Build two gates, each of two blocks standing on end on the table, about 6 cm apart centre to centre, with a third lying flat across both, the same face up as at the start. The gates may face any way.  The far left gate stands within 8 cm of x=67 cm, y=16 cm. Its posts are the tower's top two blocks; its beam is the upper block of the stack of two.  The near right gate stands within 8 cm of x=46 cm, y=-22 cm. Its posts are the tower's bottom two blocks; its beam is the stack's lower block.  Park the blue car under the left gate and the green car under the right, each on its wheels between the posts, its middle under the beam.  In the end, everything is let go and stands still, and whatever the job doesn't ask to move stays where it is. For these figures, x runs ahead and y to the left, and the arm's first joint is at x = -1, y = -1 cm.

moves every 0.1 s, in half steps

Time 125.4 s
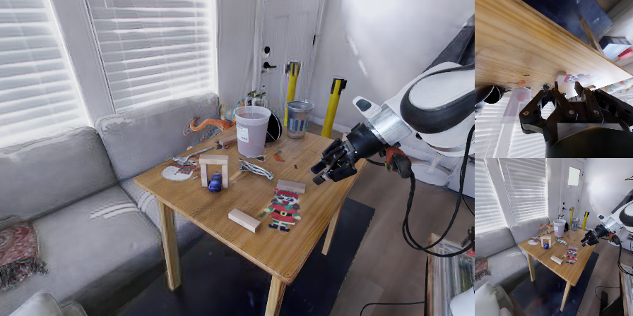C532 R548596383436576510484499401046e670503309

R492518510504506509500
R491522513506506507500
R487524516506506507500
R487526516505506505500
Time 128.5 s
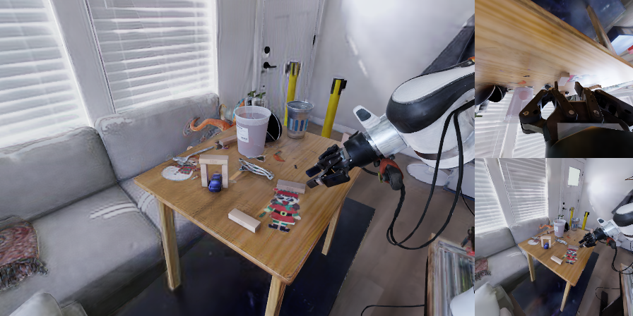C532 R545600385431571515479500402046e667501318

R484514500500512500500
R478520501500514498500
R472524505501514496500
R466526511501510496500
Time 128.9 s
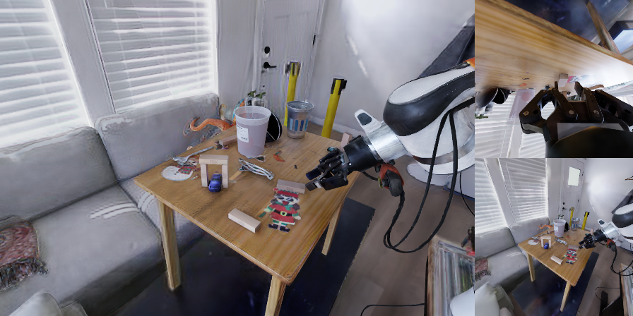C532 R544601384431570518473499404046e665501319

R465526515501506498500
R467522516
R469520518
R470518520
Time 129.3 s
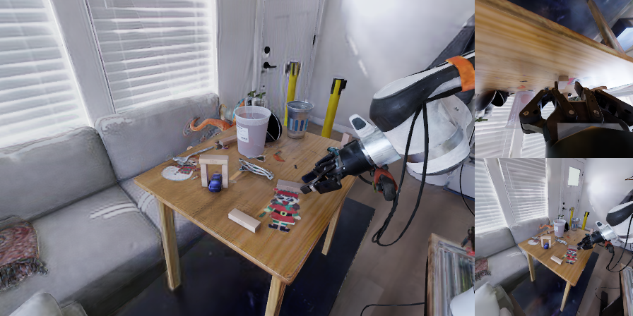C532 R542604384432570519472499404046e660500322

R472518519
R474516519
R476516518
R480514519
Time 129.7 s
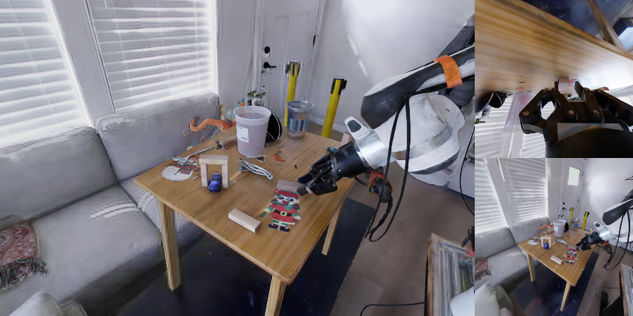C532 R540606384432570519472499404046e657499324

R482510519
R486506518
R488504517
R490504517
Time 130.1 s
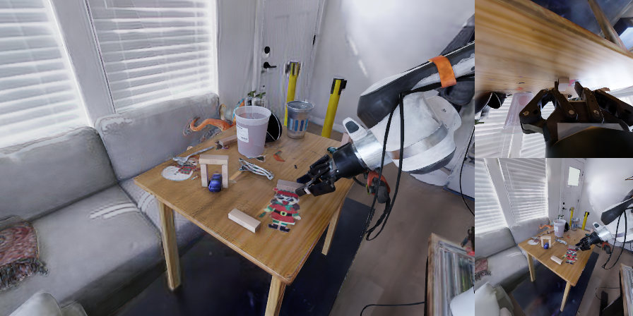C532 R539606385432571519472499404046e655499324

R490504517
R491504515
R492506510
R495504505
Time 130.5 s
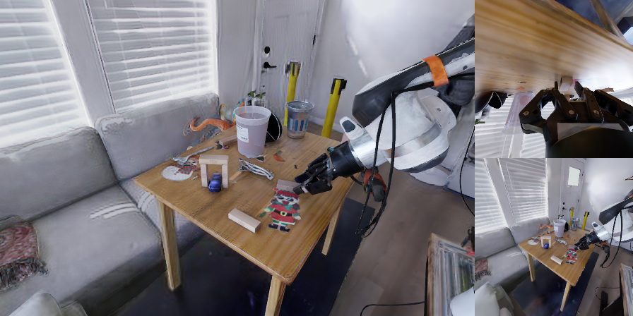C532 R538607387432571520471500404046e653499325

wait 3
R501496498
R501496498
R501496498
R502496500
R502496500
R502496500
R502496500
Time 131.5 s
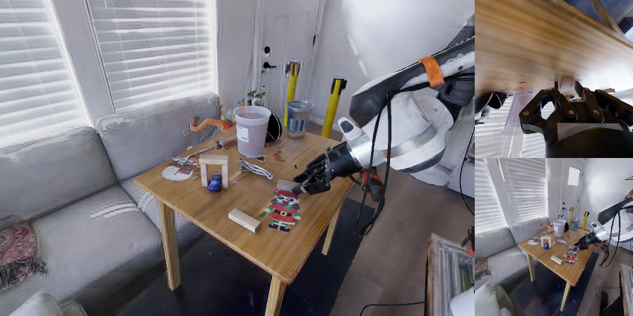C532 R537607387433571520471500404046e652499325

R504498499
R503498497
R503500497
R503502497
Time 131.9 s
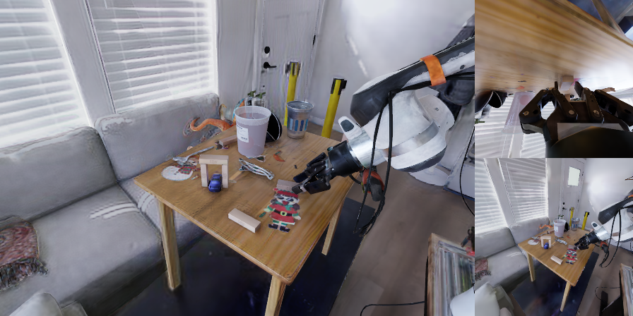C532 R537606387432571520471500404046e652499325

R503504497
R503504497
R503504497
hold
hold
